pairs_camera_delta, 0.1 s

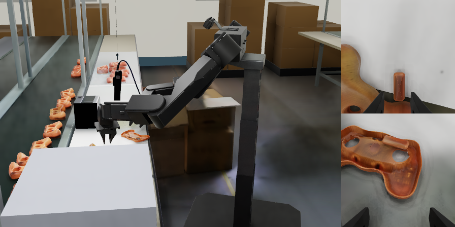R -182 58 2077, -31 80 -51, -93 -13 35, 56. L -291 126 1837, -8 85 51, 93 -12 35, 25. Base. Camera 797, 0 -94 -34

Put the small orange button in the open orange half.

R: grip=-1 | L: position x=+0 y=+2 z=+1 rotation rx=+0.0 ry=+0.1 rz=+0.0 grip=+9 | base forward=+0 left=+0 turn_left=+0.0
